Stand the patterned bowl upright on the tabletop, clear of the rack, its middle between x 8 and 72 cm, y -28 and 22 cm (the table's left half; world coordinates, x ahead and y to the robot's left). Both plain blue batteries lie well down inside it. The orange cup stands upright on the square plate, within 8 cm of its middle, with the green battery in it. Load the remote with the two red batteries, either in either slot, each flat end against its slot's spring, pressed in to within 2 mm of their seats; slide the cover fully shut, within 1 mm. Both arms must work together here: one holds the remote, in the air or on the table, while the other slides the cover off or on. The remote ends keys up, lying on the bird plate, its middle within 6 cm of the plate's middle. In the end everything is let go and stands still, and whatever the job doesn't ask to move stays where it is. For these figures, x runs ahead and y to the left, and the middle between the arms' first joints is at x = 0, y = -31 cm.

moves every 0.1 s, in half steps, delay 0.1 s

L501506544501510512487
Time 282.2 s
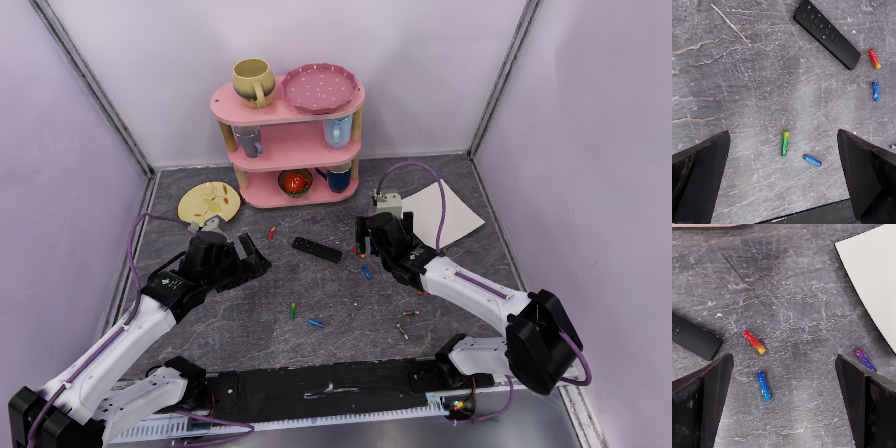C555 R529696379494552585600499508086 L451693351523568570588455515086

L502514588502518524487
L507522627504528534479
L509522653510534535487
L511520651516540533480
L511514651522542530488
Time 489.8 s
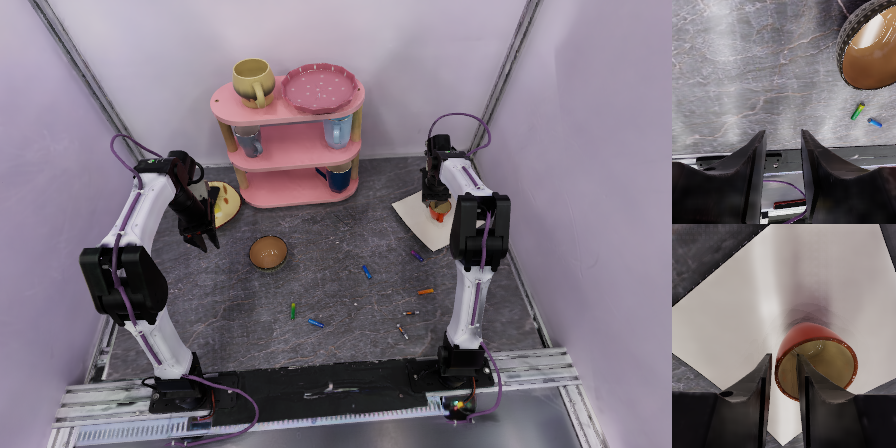C555 R575719420513592538599490490021 L422694368512599506597487522026

hold
hold
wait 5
R499472490
R499446482
R497418462
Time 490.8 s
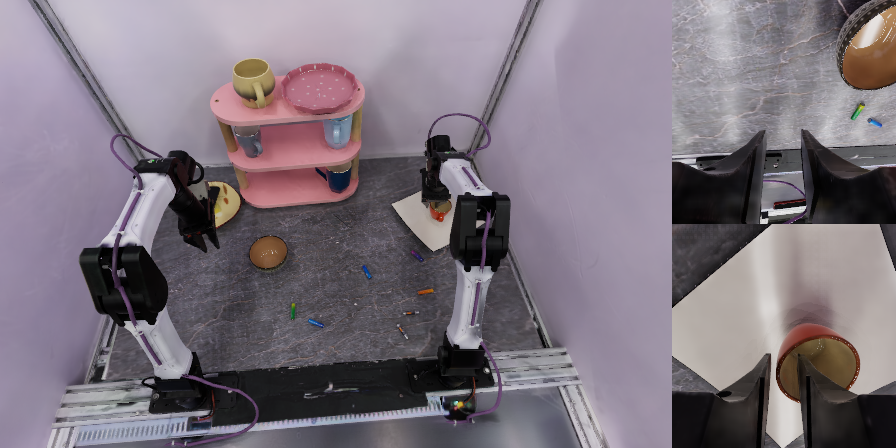C555 R575719420513592538599490490021 L422694368512599506597487522026

R496390448
R457384433504498504500
R420400418501496508500
R383440401495494512500
R353480391487492515500
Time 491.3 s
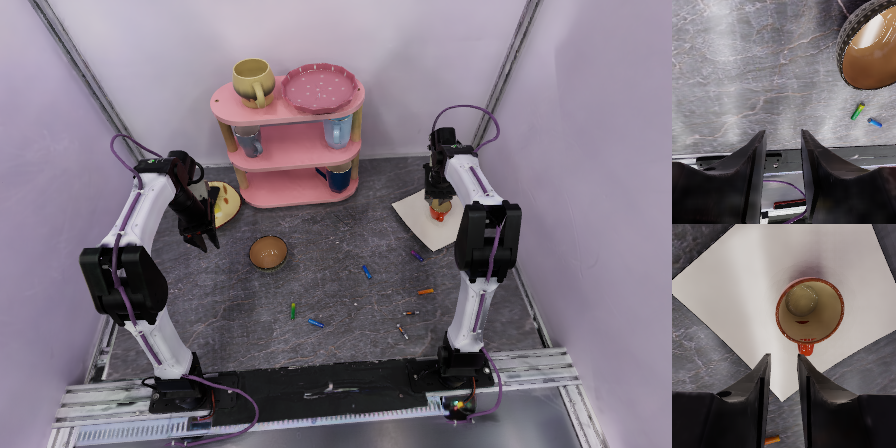C555 R569704410511591539599492491021 L422694368512599506597487522026

R348500389483494515500
R353502391485498515500
R359498396487500515500
R361494396489502513500
R361496398489502511500
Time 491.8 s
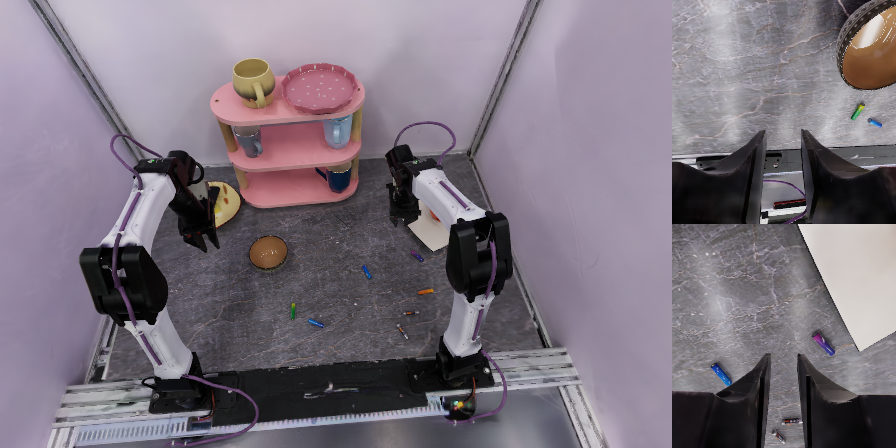C555 R541707392503595531600497499021 L422694368512599506597487522026

R363502396487502511500
R367508394487504507500
R371512392486504505500
R373518395486506503500
R377526397486506501500
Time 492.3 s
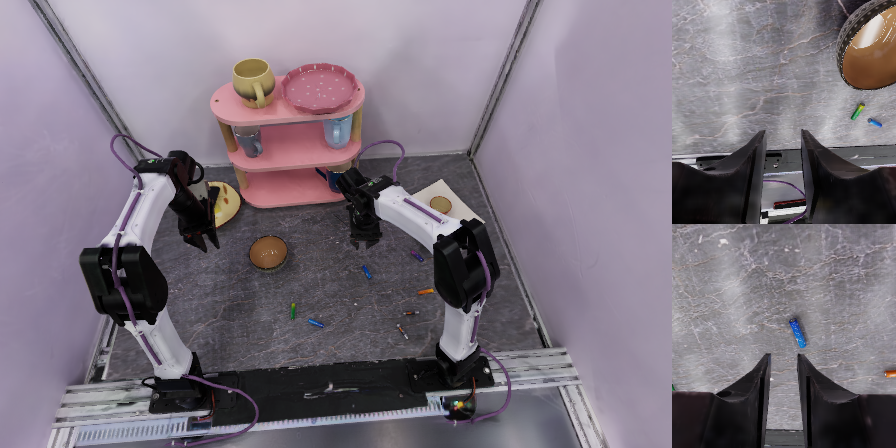C555 R513709374496597526600503504021 L422694368512599506597487522026

R379536401486506497500
R377540405486506495500
R372534411490506495500
R370530414492506497500
R391524426494508496500
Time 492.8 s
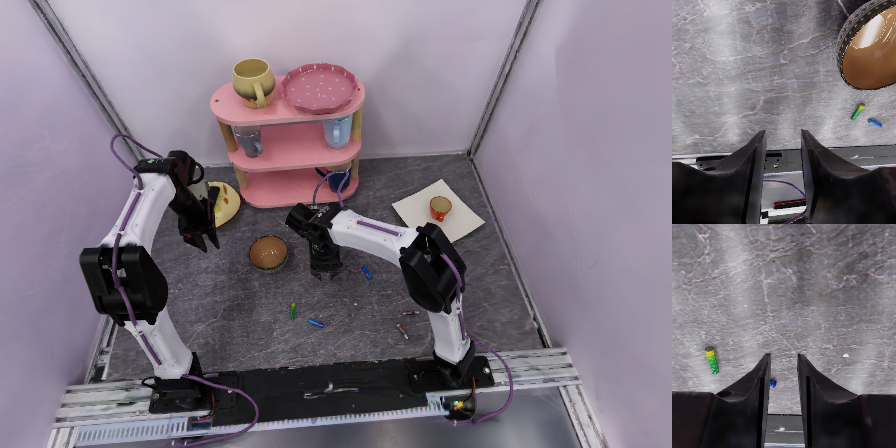C555 R488718355497598517600502507021 L422694368512599506597487522026

R410522435494508496500
R428520445496508494500
R438518447496506494500
R459508461498506494500
R480502472498504494500
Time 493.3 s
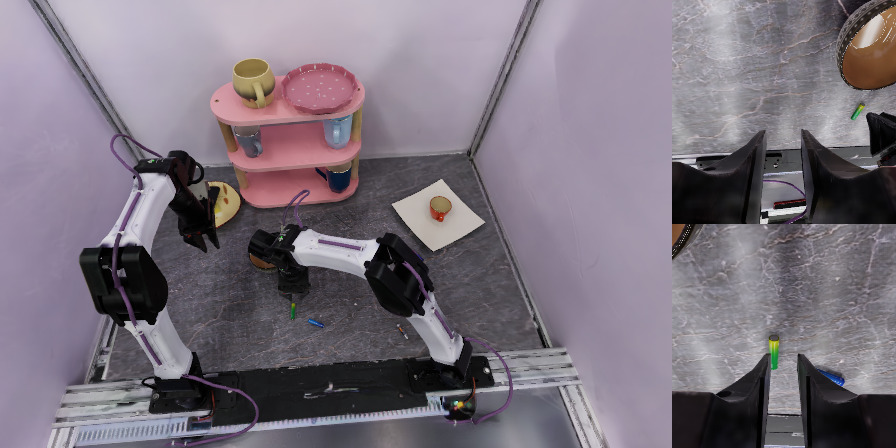C555 R471725345497599515600502506021 L422694368512599506597487522026

R497492486498504494500
R502488494500504494500
R500490496
R502492496
R502496494
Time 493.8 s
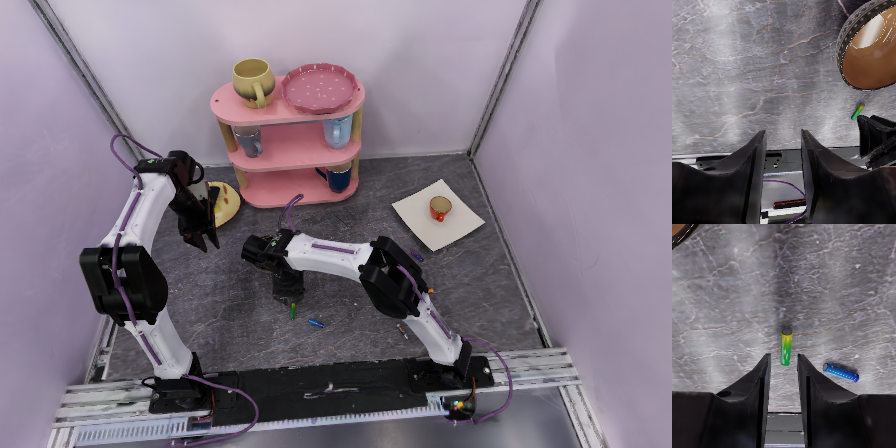C555 R471724345498599515600501504021 L422694368512599506597487522026

R504498494
R503500492
R500500494
hold
hold
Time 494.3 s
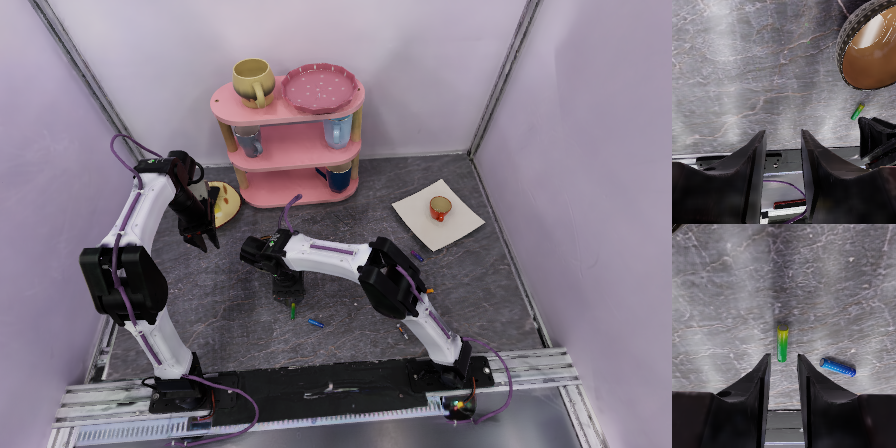C555 R472724343501599515600498504021 L422694368512599506597487522026

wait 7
R498514500500504502500
R498524498500506502500
R500526496500506500500
R502536494498506500500
R509540493498504498500
R509542493
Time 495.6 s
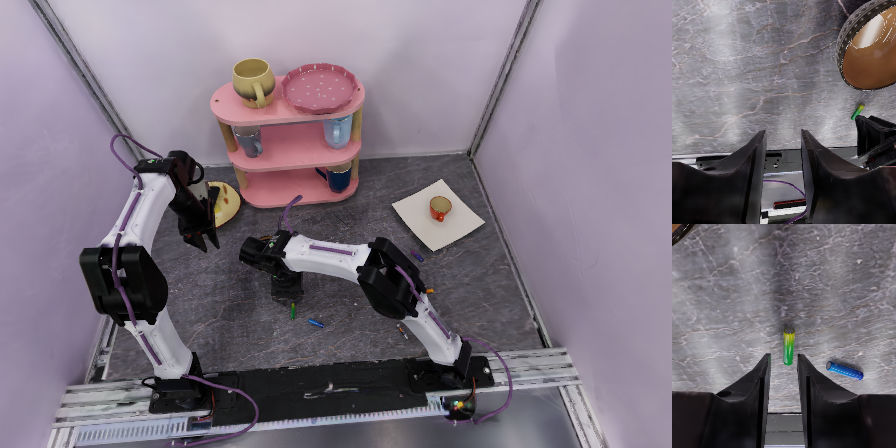C555 R470725344500599515600500501021 L422694368512599506597487522026

R509534493
R506532494
R506532494
R509534493
R509532493
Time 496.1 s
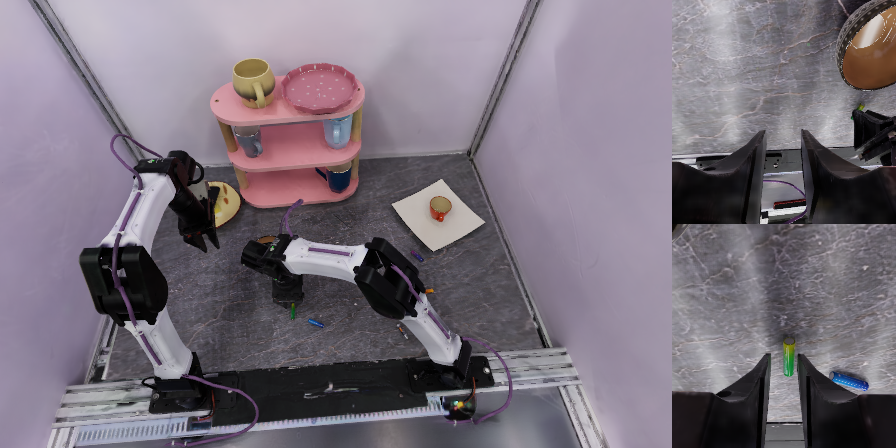C555 R470729344499599516600501501021 L422694368512599506597487522026

R511528493
R509522493
R511520493
R511518493
R511518493
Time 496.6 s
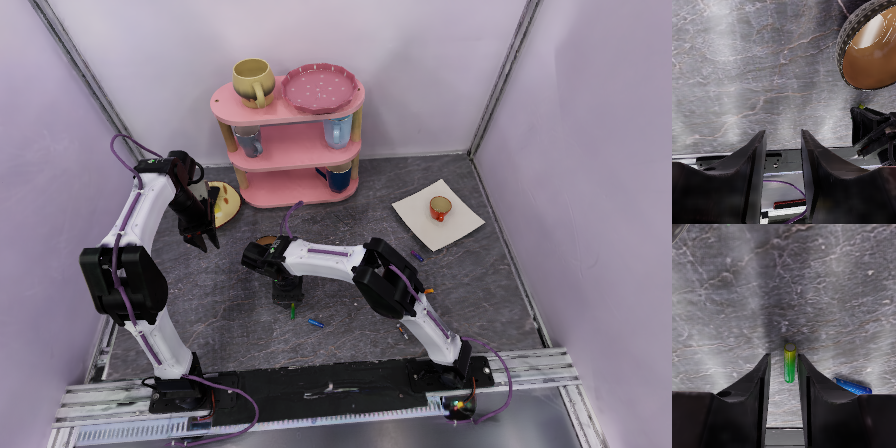C555 R470730344499599516600501501021 L422694368512599506597487522026

R511516493
R504510494
R500504496
R502504496
R502504496498502500478
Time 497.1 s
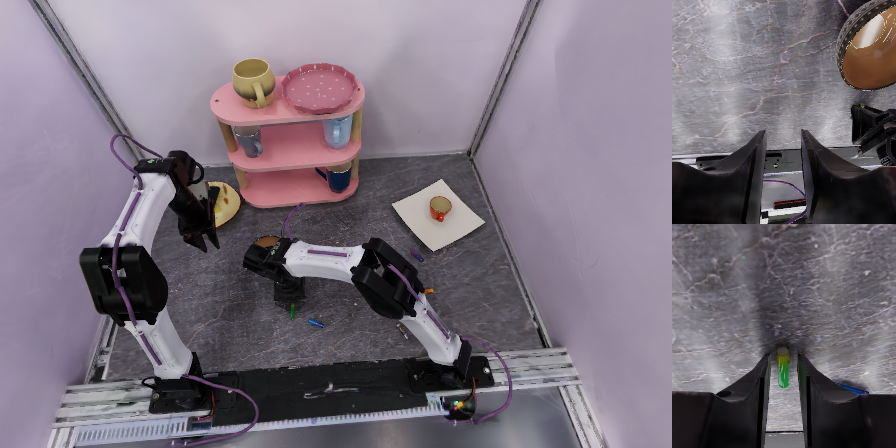C555 R471732343501599515600499500021 L422694368512599506597487522026

R502504498498502500478
R500504498498502500486
R498504498498500500491
R498504498498500500491
R498504498498500500491
R498474498
R498442498
R500414500
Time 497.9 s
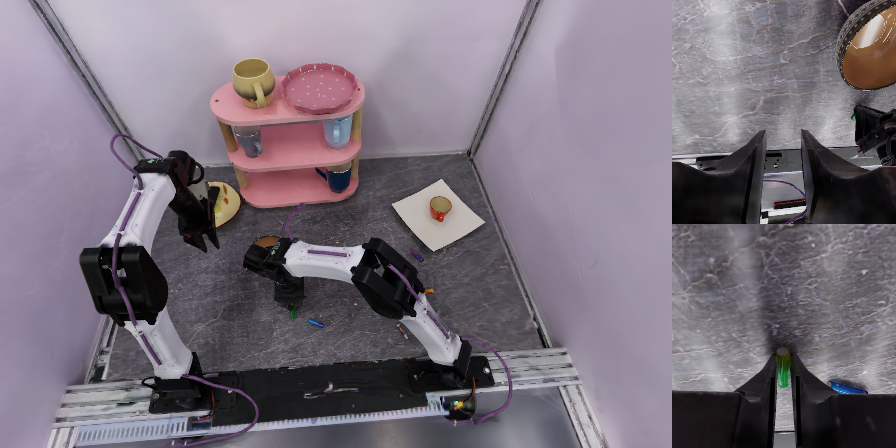C555 R472731343502599515600498500009 L422694368512599506597487522026

R500388502
R540390525502500504491
R583398546502502506491
R623408571503502508491
R640410592505504512491
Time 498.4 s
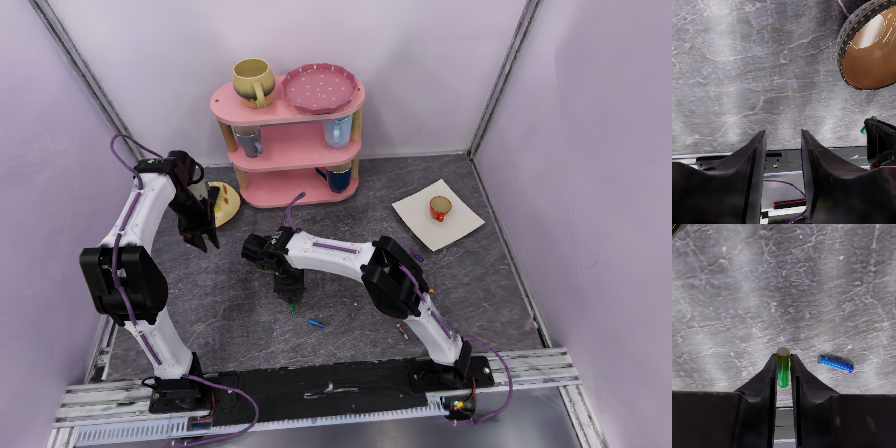C555 R478720347502599515600499498009 L422694368512599506597487522026

R637418600509500517491
R624432593513496519491
R618442589515490517491
R614446588517490517491
R614446592519488515491
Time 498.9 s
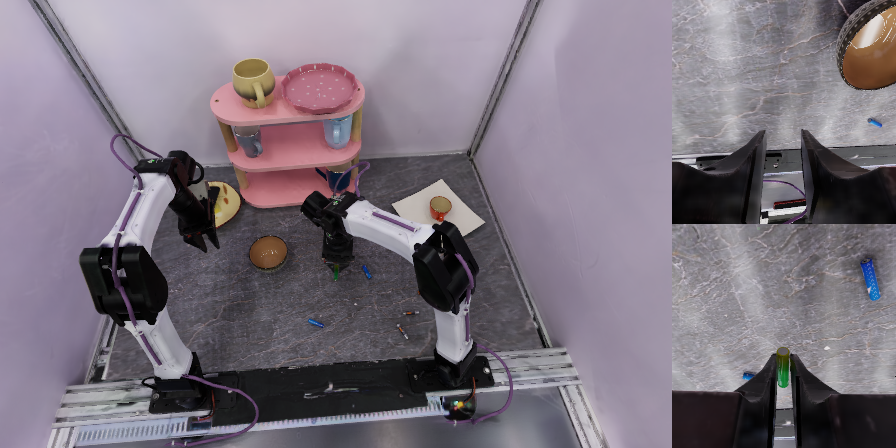C555 R506712365499598519600503491009 L422694368512599506597487522026

R615448597521490516491
R619452597523490512491
R619454595525488510491
R619456595527488508491
R617456597528488506491
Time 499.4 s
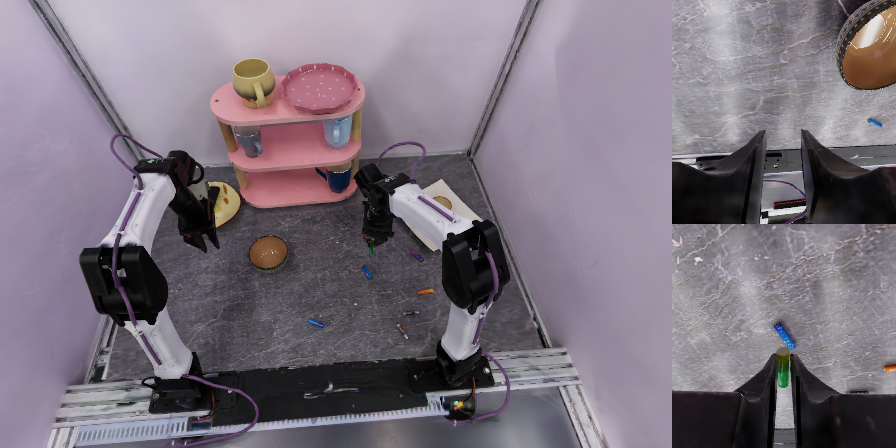C555 R530709383496596526599507488009 L422694368512599506597487522026

R619458599530488504491
R619460601532488500491
R619462605532488498491
R618464613534488496491
R620468619535490492491
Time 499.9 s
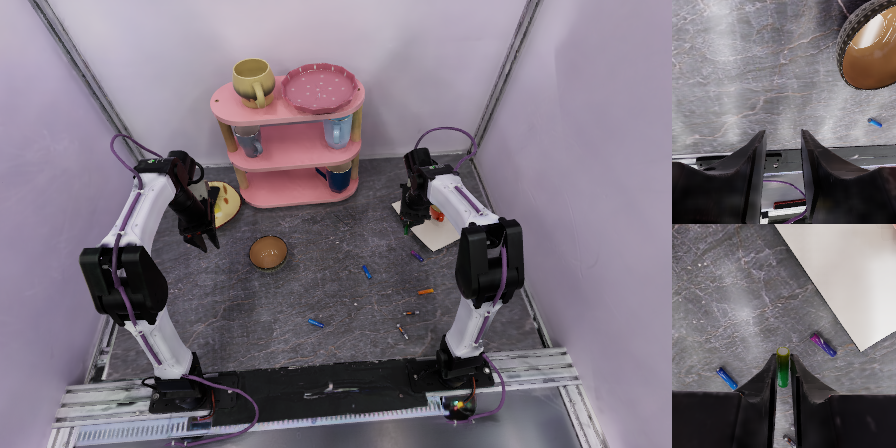C555 R556708397499593536599507486009 L422694368512599506597487522026

R621470625535490490491
R604466612533490488491
R589464601533490490491
R576462590531492490491
R572460585529492490491
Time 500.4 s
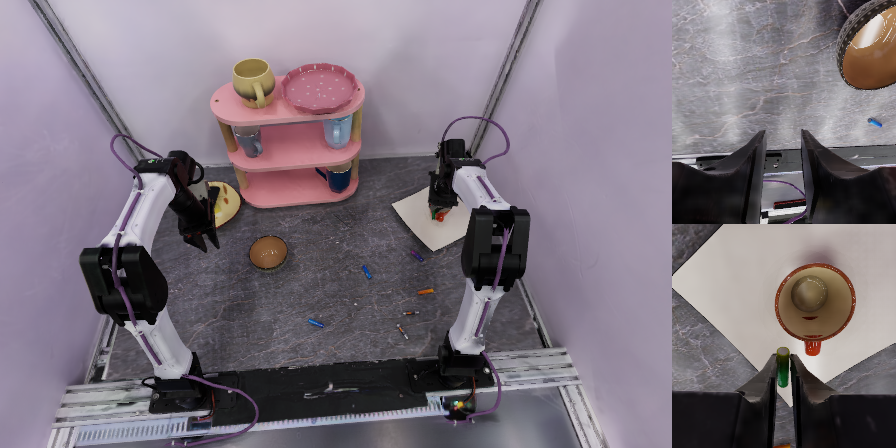C555 R576711412505590544599502485009 L422694368512599506597487522026

R551458572527492492491
R532456554523492494491
R519456537518492497491
R514454533518494497491
R514454533518494499491
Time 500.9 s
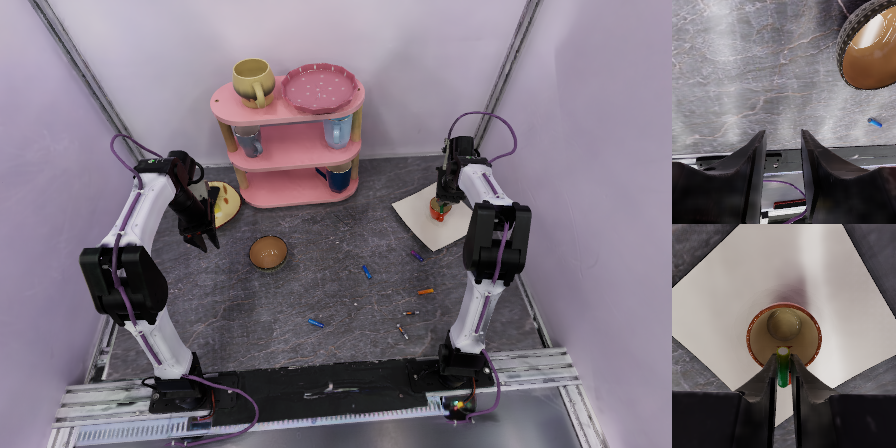C555 R581712417507588547599499486009 L422694368512599506597487522026

R510454533518494499491
R508458529516496499491
R507468521512498499491
R503482508506498500491
R500490500
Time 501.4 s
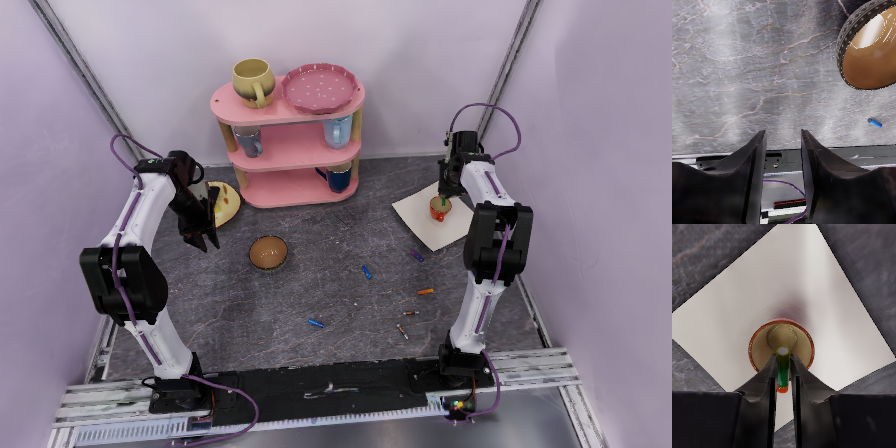C555 R582707421506584553599500489009 L422694368512599506597487522026

R500492498
R500492498
R500492498
R500492498
R500494498
R500494498
R500494498
R500494498
R500494498
R500496498
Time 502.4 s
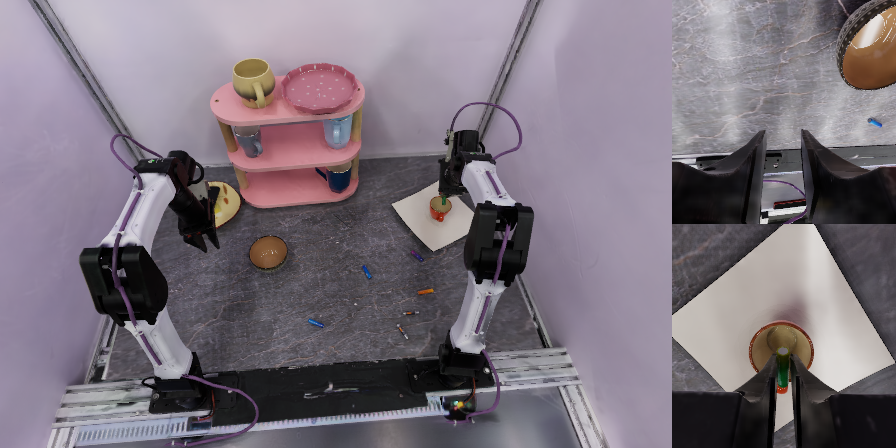C555 R582706421506584554599500489009 L422694368512599506597487522026

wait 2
R500504496
R500504496
R500504496
R496524498
R494546502
R494564502
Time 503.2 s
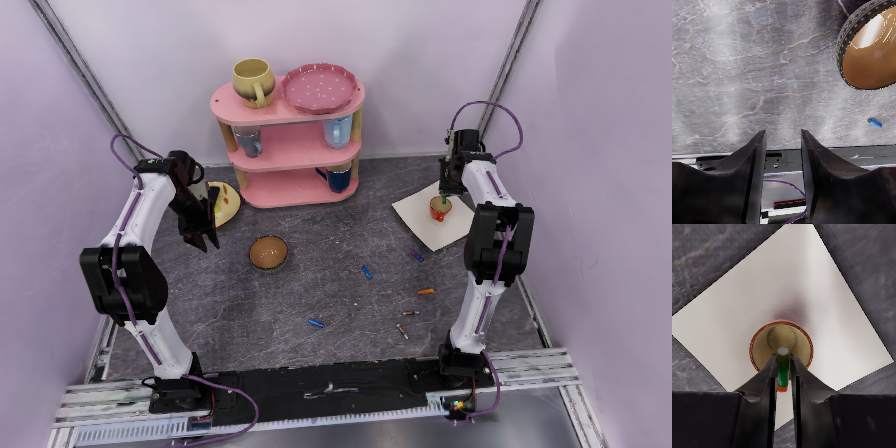C555 R582706421506584554599500489009 L422694368512599506597487522026

R496580500
R498588500
R500590504
R500574506
R498562504
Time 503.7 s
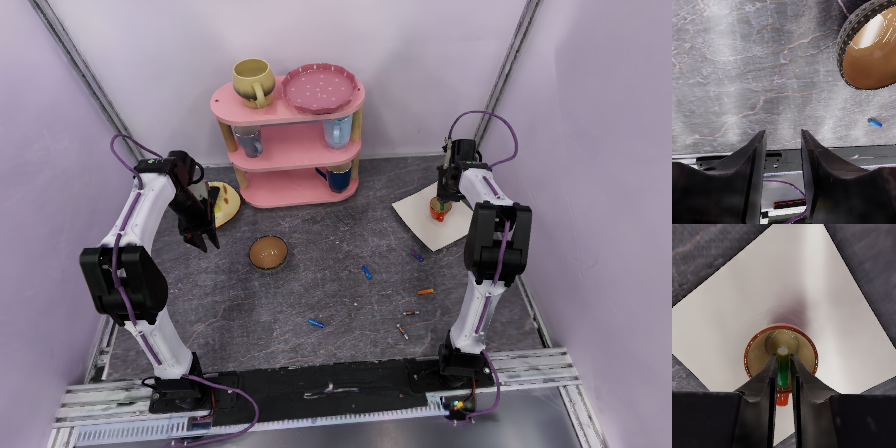C555 R582714421506583555599500489009 L422694368512599506597487522026

R498554502
R498554498494502500491
R498558494492502499514
R499558492490502499508
R499552492490502501507
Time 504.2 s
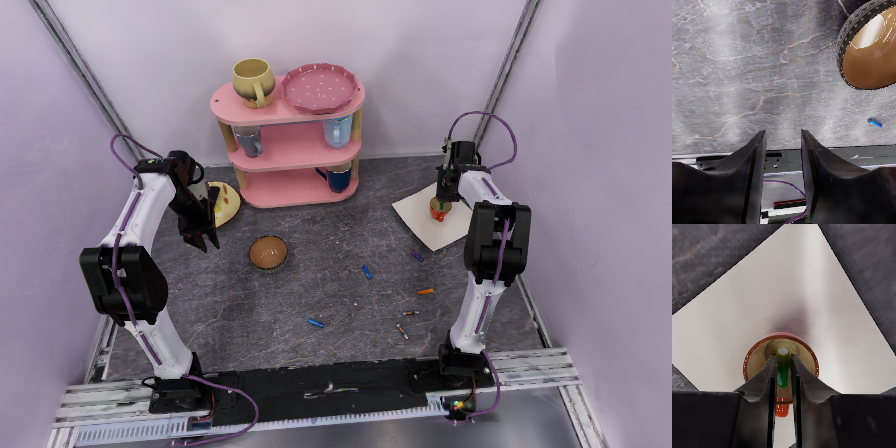C555 R582716422506582556599500489019 L422694368512599506597487522026

R498536494494500502500
R498512498
R498496502
R498490504
R498490502
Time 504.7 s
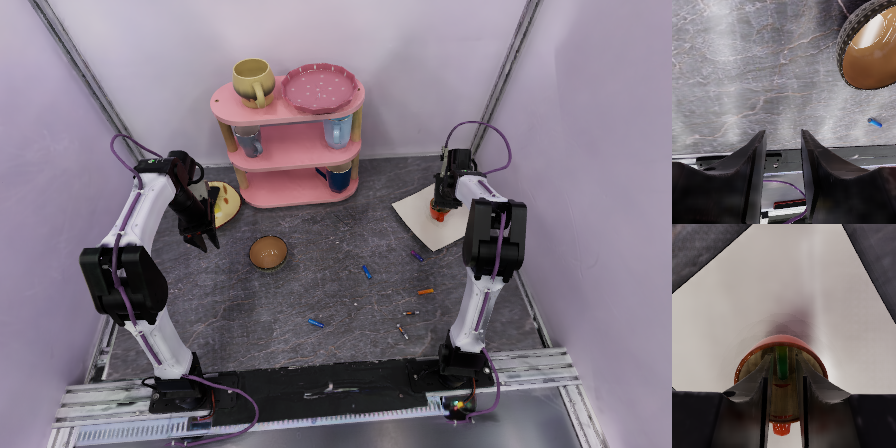C555 R582722421506584554599500489017 L422694368512599506597487522026

R498492500
R498492500
R498492500
R500492500
R500492500
R500494500
R500494500
R500494500
R500494500
R500494500
R500494500
R500494500
R500494500
R500494500
R500494500
R500496500
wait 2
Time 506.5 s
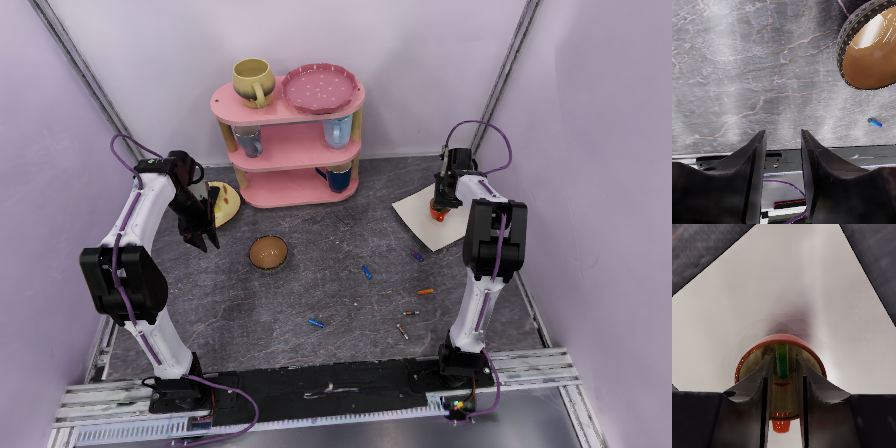C555 R582721421506584554599500489017 L422694368512599506597487522026

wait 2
R500468498 L534502480504530498500
R498438496 L565504463508560499500
R498406494 L594508445514586497500
R500386498 L608500444523602494500
R495402460502500500506 L606498450527604488500
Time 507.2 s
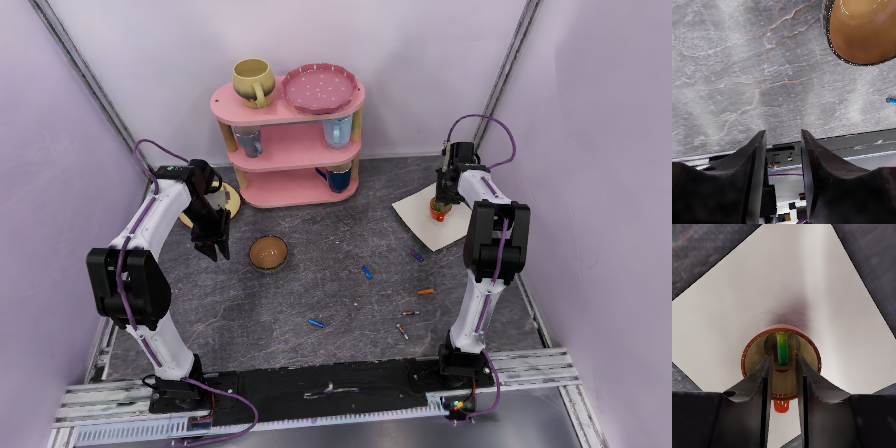C555 R582710421506583555599500489017 L433697360513599501599487491026

R492430421496500500506 L601506457527604486500
R487464379492502501513 L603518459525604486500
R486488359490502501509 L607524458523606486500
R485504353490502501515 L609528458523606482500
R486506359490500501509 L611528458526604480500
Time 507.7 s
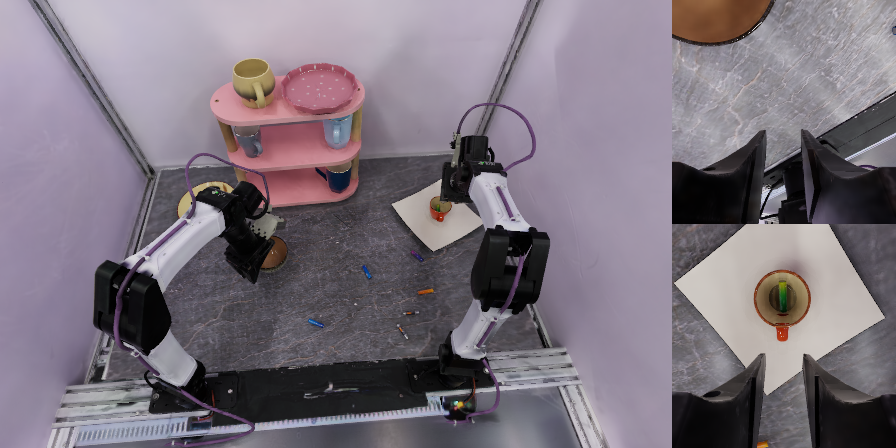C555 R580696402506582557599500489033 L452702348518598498572486432026

R491512407492500501506 L611534458526604478500
R494520449492500501500 L613536458524604476500
R497530486490500501500 L617542460524604474500
R499544492486500501500 L619546461522604474500
R498542494486500501500 L617550460520600473500
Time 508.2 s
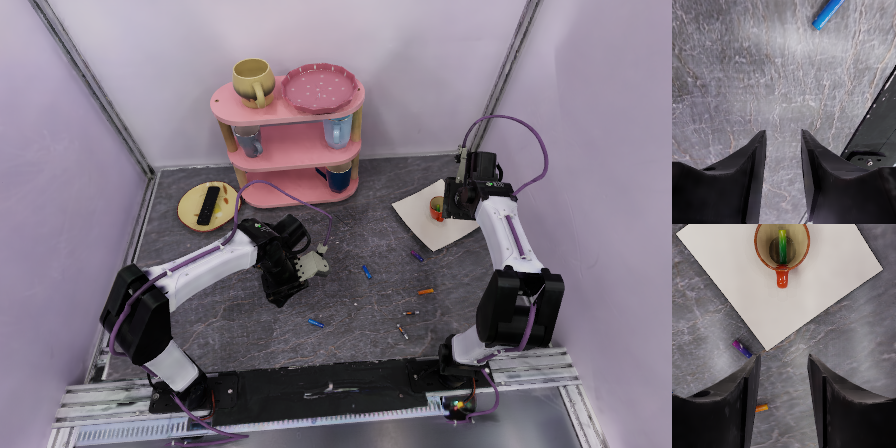C555 R579692391507581559599500489039 L470711337524597494516490402026

R498542494488500501500 L613556462518596475500
R498540494488500501500 L601558467514584477500
R498528496492500501500 L590556470512576479500
R500510502 L567536485507552482500
R500498504 L546518495505532484500
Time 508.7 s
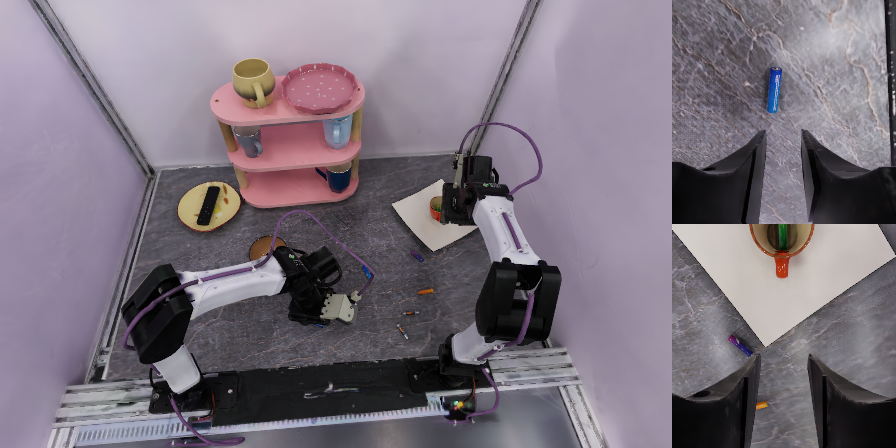C555 R579698390506584553599500489039 L486721330527595488467497406026

R500494504 L528506502503518488500
R500496504 L520502501501510490500
R500496502 L516502499499508492500
R500496502 L514502497498506494500
R500496502 L510504497498504496500
